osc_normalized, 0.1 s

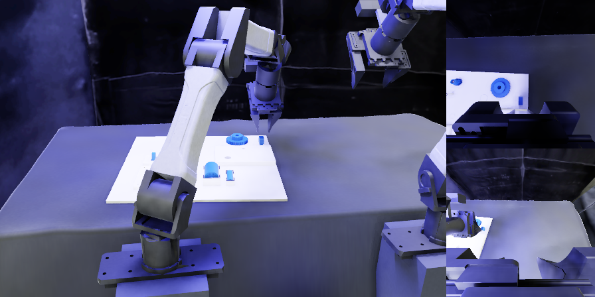R 330 -249 209, 70 0 -71, -1 -100 -1, 74. L 453 -26 66, 53 -5 -85, -7 -100 1, 28. Camera -576 231 441, 92 -13 -38, -14 -99 0

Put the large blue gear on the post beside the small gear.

[0.000, 0.000, 0.000, 0.000, 0.000, 0.000, -1.00, 0.018, -0.004, -0.025, 0.000, 0.000, 0.000, 0.26]
